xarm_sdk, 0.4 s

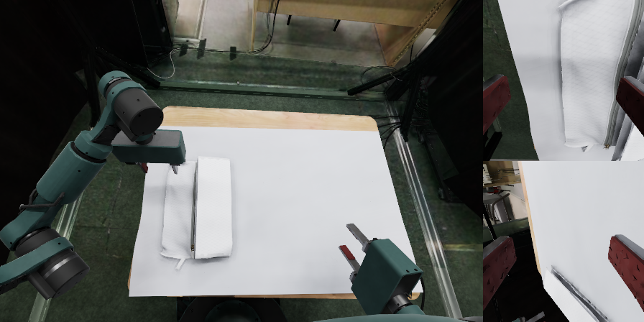R 323 -293 138, 80 5 -60, -60 9 -79, 60. L 563 140 111, -9 2 -100, -14 -99 0, 70. Base. Head -9 66. Camera 309 -7 684, 40 -11 -91, -14 -99 6
right.set_servo_cartesian([322.8, -293.2, 138.3, -127.0, 5.8, -90.6])
right.set_gripper_position(596)
left.set_servo_cartesian([563.1, 140.2, 110.7, -179.7, 5.1, -8.1])
left.set_gripper_position(691)
base.move(0.0, 0.0, 0.0)
head.move(-8.5, 65.9)

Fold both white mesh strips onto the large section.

finish()
